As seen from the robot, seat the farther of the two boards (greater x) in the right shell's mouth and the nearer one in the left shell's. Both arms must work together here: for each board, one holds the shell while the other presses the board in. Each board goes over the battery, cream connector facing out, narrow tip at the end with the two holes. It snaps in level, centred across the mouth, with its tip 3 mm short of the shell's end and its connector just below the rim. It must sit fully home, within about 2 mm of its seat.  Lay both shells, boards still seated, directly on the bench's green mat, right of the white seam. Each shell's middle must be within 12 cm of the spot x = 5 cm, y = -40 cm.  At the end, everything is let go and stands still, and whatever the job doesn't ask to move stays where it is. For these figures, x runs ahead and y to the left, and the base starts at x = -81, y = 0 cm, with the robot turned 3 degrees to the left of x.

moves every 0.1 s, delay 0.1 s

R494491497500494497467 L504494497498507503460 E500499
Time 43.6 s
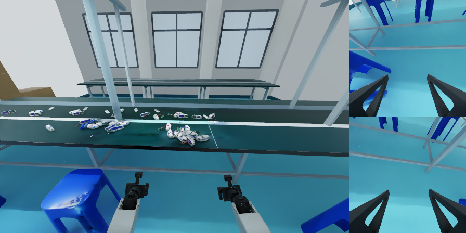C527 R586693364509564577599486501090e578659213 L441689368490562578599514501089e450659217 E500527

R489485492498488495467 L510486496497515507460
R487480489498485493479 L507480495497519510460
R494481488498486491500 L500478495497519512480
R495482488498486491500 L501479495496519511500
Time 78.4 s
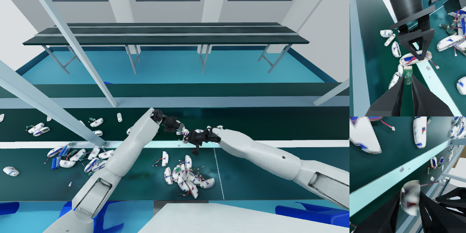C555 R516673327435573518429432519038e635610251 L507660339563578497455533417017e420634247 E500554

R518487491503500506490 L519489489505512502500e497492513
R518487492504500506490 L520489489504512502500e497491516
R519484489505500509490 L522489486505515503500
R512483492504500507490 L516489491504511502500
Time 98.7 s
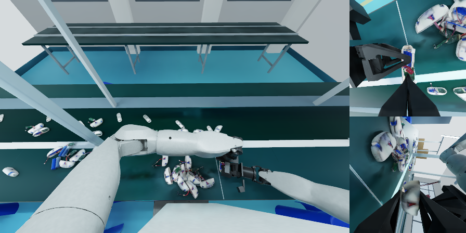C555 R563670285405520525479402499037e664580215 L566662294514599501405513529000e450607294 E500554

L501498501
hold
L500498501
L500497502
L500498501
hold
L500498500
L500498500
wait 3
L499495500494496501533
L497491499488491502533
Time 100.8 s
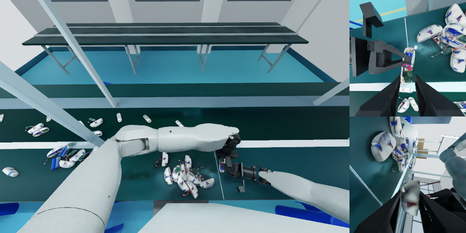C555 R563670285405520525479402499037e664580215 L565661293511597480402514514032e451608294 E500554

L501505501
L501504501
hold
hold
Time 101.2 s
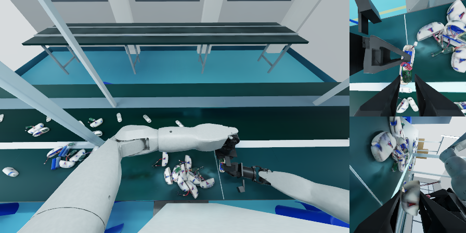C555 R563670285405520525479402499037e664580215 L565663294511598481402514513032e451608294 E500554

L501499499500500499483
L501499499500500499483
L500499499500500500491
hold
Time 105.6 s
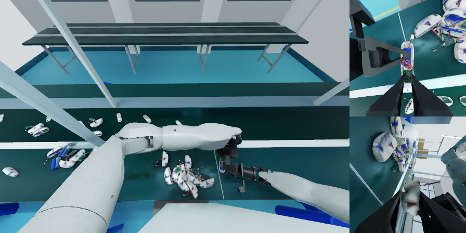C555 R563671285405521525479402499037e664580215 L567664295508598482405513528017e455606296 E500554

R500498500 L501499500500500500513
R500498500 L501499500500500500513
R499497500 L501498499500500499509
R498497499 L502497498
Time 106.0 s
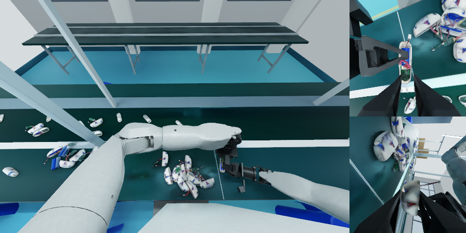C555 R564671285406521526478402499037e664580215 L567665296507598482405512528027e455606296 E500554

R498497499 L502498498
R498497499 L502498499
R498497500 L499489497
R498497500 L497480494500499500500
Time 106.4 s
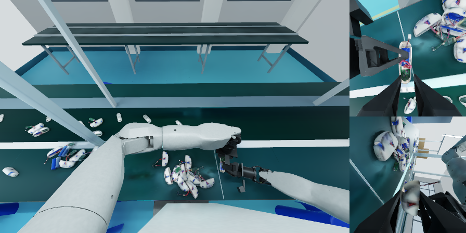C555 R564671285406521526478402499037e664580215 L567665296507598482405512528028e455606296 E500554

R499498499 L497484495
L499490497
R503502501 L496497500
R503501501 L495499501
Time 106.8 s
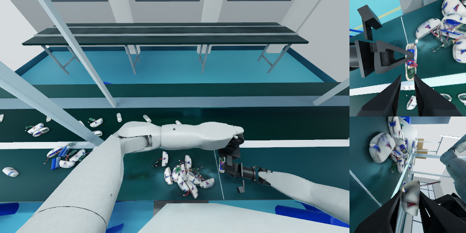C555 R563670285405519525480402499037e664581215 L568659294510598482405514528029e454605296 E500554

R502499501 L496499501
R502499501 L497499501
L497499500
L498499500
hold
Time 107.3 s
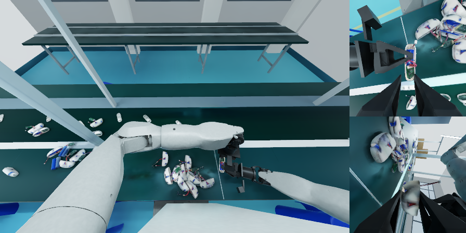C555 R563670285405520525479402499037e664581215 L567660294509598482405514528029e454605296 E500554

hold
hold
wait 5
L500500499504499499471
L500502499508498498471
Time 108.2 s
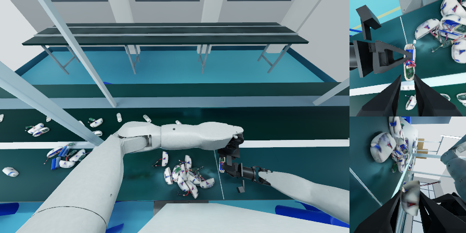C555 R563670285405520525479402499037e664581215 L567660294509598482405514527029e454605296 E500554

L500504499510499497485
L501504496509500497500
L501503496510499497500
L501503496510499497500
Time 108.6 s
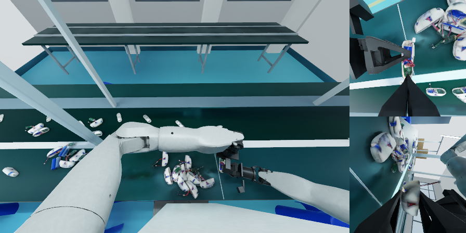C555 R563670285405520525479402499037e664581215 L566661296511599497404512526000e452605296 E500554

L502505496505500498500e497512489
L502507497e500514488
L502510496
L501510499
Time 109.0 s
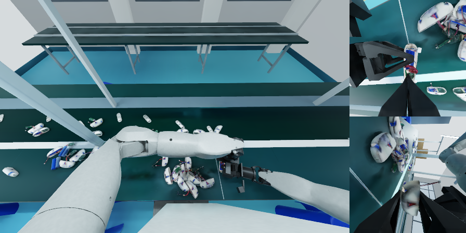C555 R563670285405520525479402499037e664581215 L567664293514599503404513526000e451609293 E500554

L503507502
R499497500 L503506501e503508492
R499497499 L503506500e503510490
R499498499 L503507496
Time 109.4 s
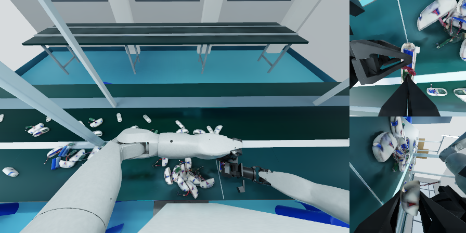C555 R563671285406521525478402499037e664581215 L567666295514599504404512526000e451611292 E500554

R499497500 L503504497
R499496500 L502502499
R499496500 L502502499
R499496500 L502502499
R498496500 L500495499
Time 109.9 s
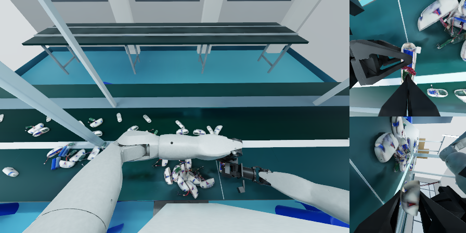C555 R564672285406521525478403500037e664581215 L568667294513599503404512526000e452612290 E500554

R499496500 L497489499
R498496500 L496483499
R499498501 L495481500
L498480505494501501500
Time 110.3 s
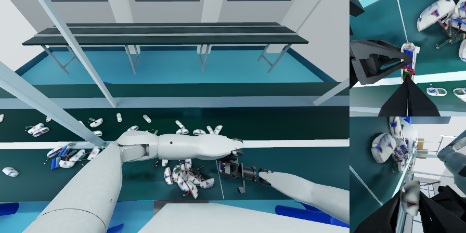C555 R563670285405519525480402499037e664580215 L567665294513599503404512526000e452612290 E500554

R502503501 L501479511488501503500
R503503500 L502478518486501504500
R502502499 L503479522486502504500e514472522
L503485511492502503500e509476518
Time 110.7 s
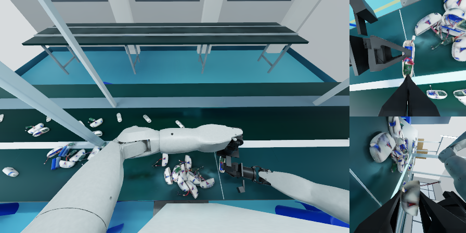C555 R563670285405520525480402499037e664580215 L567659296510598485404513526000e453609293 E500554

L502489510
L501493504
L500496497
L500496498
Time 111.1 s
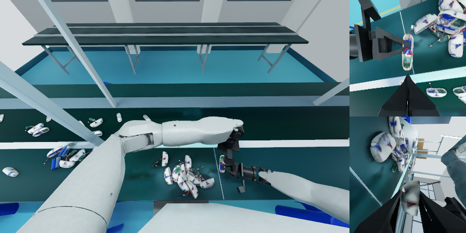C555 R563670285405520525479402499037e664580215 L567657300507598482404512526000e455604297 E500554

L500495499
L501496499
L500497500
L500497500
L500497500
L500498500
hold
R500498501
R500498500
hold
hold
R500498500
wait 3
L499505494506503497500
L499511489512507495500
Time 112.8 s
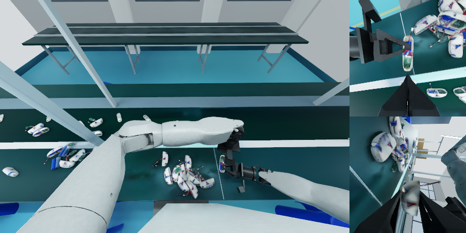C555 R563670285405520525479402499037e664580215 L567656300508598483404512527000e455604297 E500554

L498515483515509495500
L495517482515508496500
L498513490509504497500
L500509496502501498500
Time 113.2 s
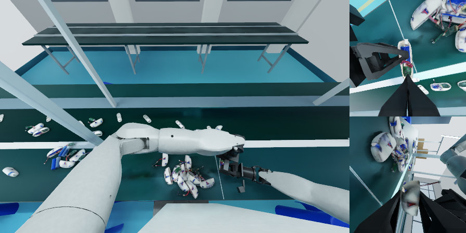C555 R563670285405520525479402499037e664580215 L567662294512599502409510540000e452606295 E500554

L501509501e500513488
L501509503e501515486
L501509499
L500508497
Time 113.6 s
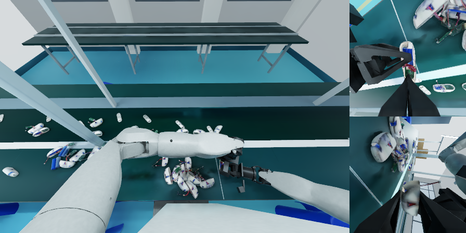C555 R563670285405520525479402499037e664580215 L568664295516599503409513540000e451610292 E500554

R500498501 L501504499
R499497501 L501504501
R500497501 L500503501500494500500e501511489
R499497501 L499502501499487500500e500514486
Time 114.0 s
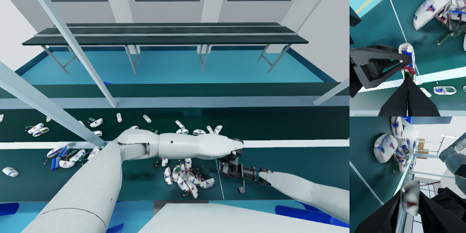C555 R564671284405521525478402500037e664580215 L568666294515599502409513539000e452611291 E500554

R499497500 L498504498497483500500
R499497500 L500503499497483499500
R499497500 L500502499498490499500
R499497500 L499503498499496500500
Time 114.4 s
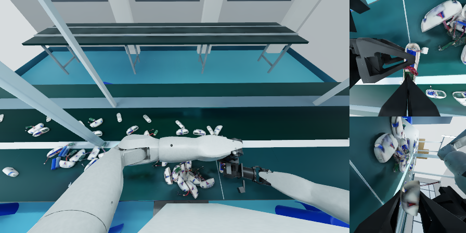C555 R564671285405521525478402499037e664580215 L568666294514599503403514521000e452616287 E500554

R499497500 L498496499
R499497500 L496490499
R500498500 L496486500e495488510
L494485500e494485512
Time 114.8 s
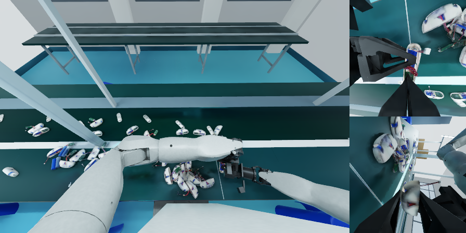C555 R563670284405520525479402499037e664580215 L568665293514599502402514517000e452616287 E500554

R502501501 L497482510495504501500
R502502500 L500482514489507503500
L502482519487508504500
L503483521488508504500e514468525
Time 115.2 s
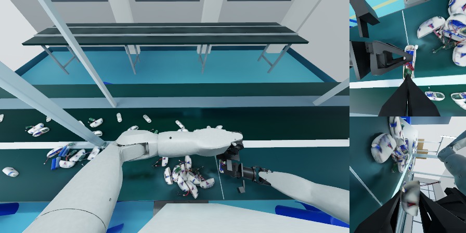C555 R563670285405520525479402499037e664580215 L566660294511599489403513522000e452611291 E500554

L504489511493505502500e508474519
L501492510e503483512
L501496506
hold
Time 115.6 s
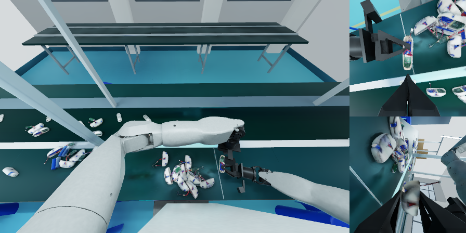C555 R563670285405520525479402499037e664580215 L567655299507598482404512526000e455604297 E500554

hold
L500507494506504497500
L499514488512508495500
L496517483516511495500
R500498500 L496517482515510495500
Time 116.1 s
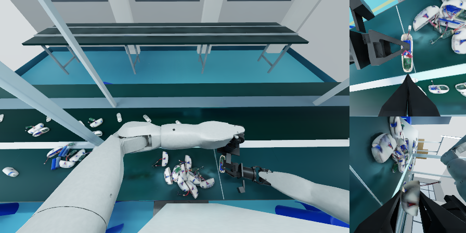C555 R563670285405520525479402499037e664580215 L567659298510599493407512534000e454605296 E500554

R500498500 L499512491509506497500
L500509497
L502508500e501513488
L502509503e501516486
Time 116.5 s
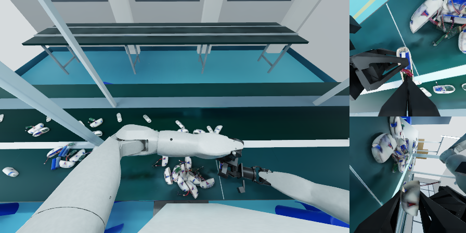C555 R563670285405520525479402499037e664580215 L567665293514599502410511543000e451608294 E500554

L502509498
L500507496
R499496502 L501504499
R499496502 L501505499e502507492
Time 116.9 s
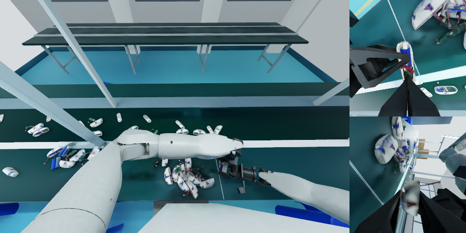C555 R563671284405521525478402500037e664580215 L568666294515599502410513542000e451611291 E500554

R499496502 L500504499500495500500e501511489
R499496501 L499504498498489500500
R498496500 L499503498497487500500
R498496500 L499503498498487500500
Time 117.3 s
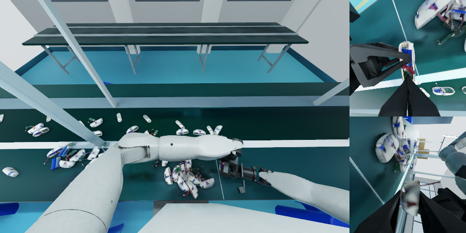C555 R564672284406522525477403500037e664580215 L568667294515599503407513534000e452615288 E500554

R499496500 L499503498498486500500
R499496500 L499503498498486499500
R499496500 L499503497498492500500
R499497500 L499503497e499498500
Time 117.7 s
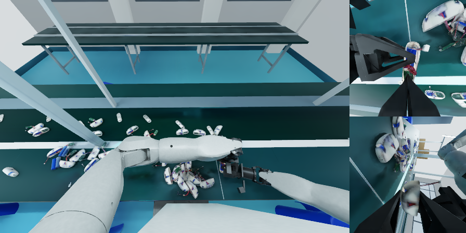C555 R564672284406522525477403500037e664580215 L568667295514599503402514517000e452617286 E500554

R499497500 L498497497e497493505
R499497500 L496491498
R499497501 L496486498
L495485500
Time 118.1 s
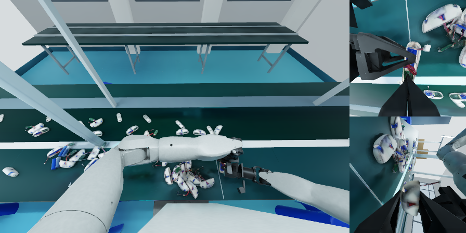C555 R563670284405520524479402499037e664580215 L568665294514599502402513516000e452616287 E500554

R502502501 L498483505494504501500
R503505499 L500483512489508503500e506475522
R502505498 L502481519487509503500e510468527
R501502498 L503479527489509504500
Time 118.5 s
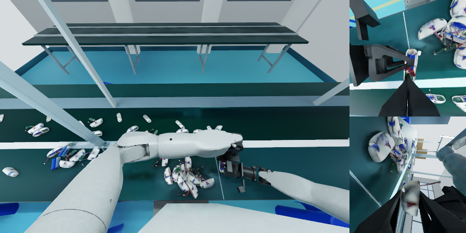C555 R563669285405519525480402499037e664580215 L567661293511599488403514522000e452612290 E500554

L503485517494505502500
L502493508e504489507
Le499494504
hold
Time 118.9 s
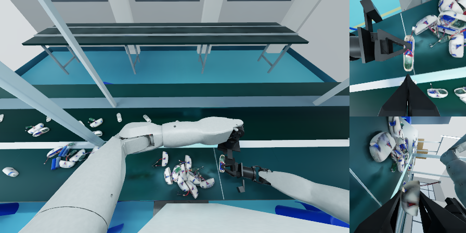C555 R563670285405520525479402499037e664580215 L567657299507598480404513527000e456605296 E500554

L500497501
L500497502
L500497502
L500498501
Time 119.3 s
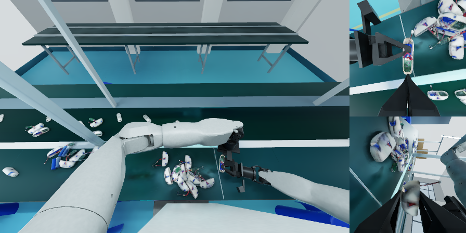C555 R563670285405520525479402499037e664580215 L567658298507598480404512527000e456605296 E500554

L500498500
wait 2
L500504496505499499500
L499510492509498498500
L498513488511498497500
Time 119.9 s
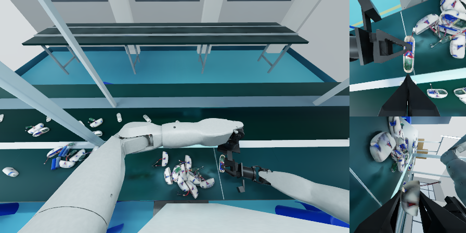C555 R563670285405520525479402499037e664580215 L568657299508598483404513526000e455605296 E500554

L496517484511498498500e490506494
L497515489506499499500e494505494
L500510496
L503508500
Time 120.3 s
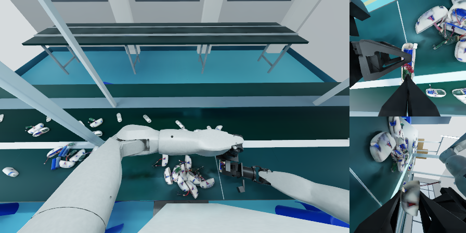C555 R563670285405520525479402499037e664580215 L567664294512599497404512525000e452608294 E500554

L502510501
L501508500
L502505498e503508492
R500498500 L502504499e503509492
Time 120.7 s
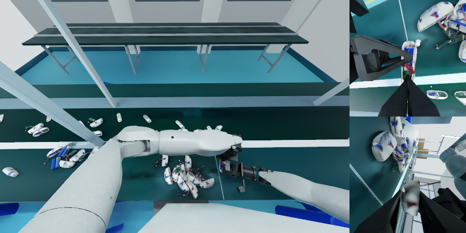C555 R563671285405521525478402499037e664580215 L567666295513599498404513524000e452609293 E500554

R499497500 L501506497
R499497500 L501504499
R499496501 L500502500
R499496501 L499496500
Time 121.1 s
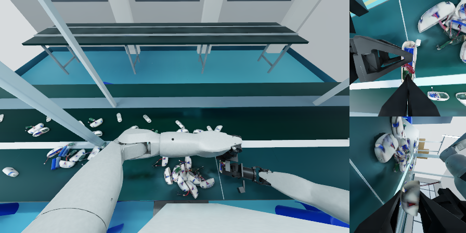C555 R564671285406521525478402500037e664580215 L568667295512599497404513525000e453611291 E500554

R499496501 L498490500
R499496501 L496486499
R499498500 L496485499
L498484504495501501500
R502502500 L499484510491502503500
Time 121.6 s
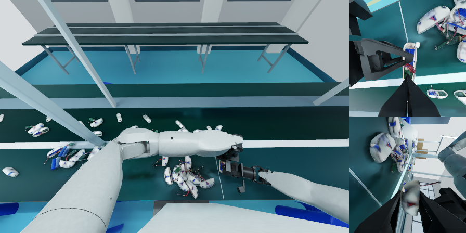C555 R563670285405519525480402499037e664580215 L567663294512599495404513525000e452610292 E500554

L501483514489503504500
L501484516490503504500e512474519
L503489508494502502500e508479515
L501493507
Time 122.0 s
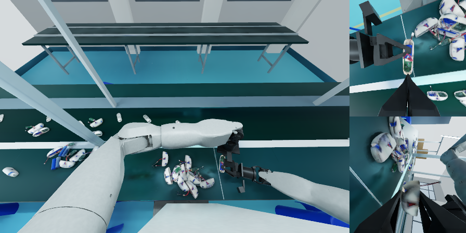C555 R563670285405520525479402499037e664580215 L567657298508598481404513526000e455605296 E500554

hold
L500502498
hold
hold
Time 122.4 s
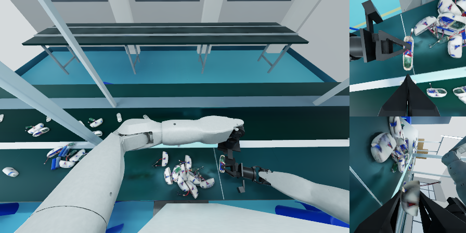C555 R563670285405520525479402499037e664580215 L567655300508598481404513526000e455602298 E500554

hold
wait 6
R504499500499501498490 L491487504500499500500
R509500499498502496490 L482475509500498500500
R510500499497502496490 L480475510e478474514
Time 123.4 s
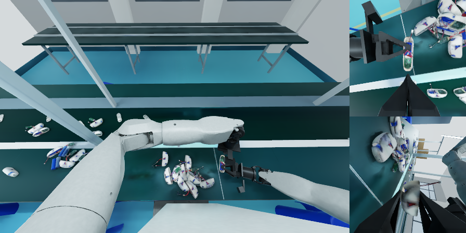C555 R563671285406522525478403500037e665580215 L566655299507598480404512526000e454602299 E500554

R514499498496503495490 L473483515501495499540e470473513
R520501498495504492490 L467491517502494499540
R522501496494504491490 L460497513500494500540
R515500497496503494490 L471502507499496500526
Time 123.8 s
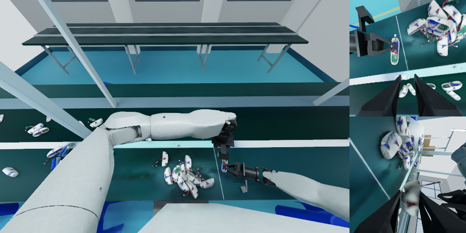C555 R569672285409531528469405507037e666575214 L556649304509598482403513522036e444595302 E500554

R515500497496503495490 L474501507499496499513
R517501497495504493490 L472500505500495499505e470490497
R520502496494505491490 L465500506500495499500e464489495
R513499496496503495490 L471500509500495501500
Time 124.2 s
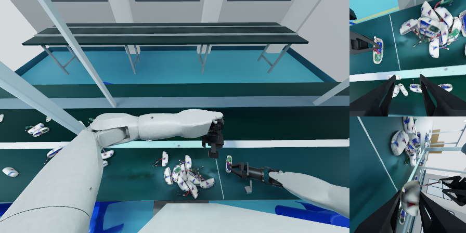C555 R575674285414542530461409515037e668569214 L545651306511598481402514517055e433594300 E500554

R516500497496503495490 L472499510500495500500
R518501497495504493490 L471499508500496499500
R521502496494504491490 L465499508500495499500
R514499496496503495490 L472500509500495500500
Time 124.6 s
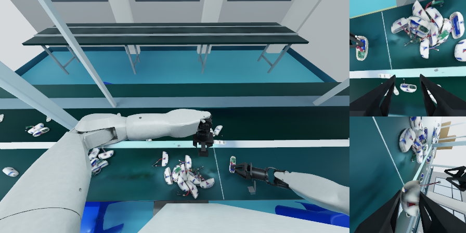C555 R581675284420552531453414522037e669564213 L534653308511598482402513511055e422592297 E500554

R516500498496503494490 L473500509500495499500
R517501497495504493490 L472500508500496499500
R520501497494505491490 L465501507500495499500
R514499499496503495490 L472501507500496500500
